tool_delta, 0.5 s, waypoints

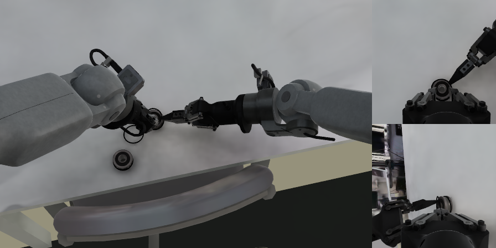R -47 1057 420, -90 42 9, 42 91 -4, 1. L -73 1061 422, 28 92 26, 68 0 -73, 27. Camera 1093, 0 93 36, 100 0 0

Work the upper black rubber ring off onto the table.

R500496500501501501499 L505502476500500500501
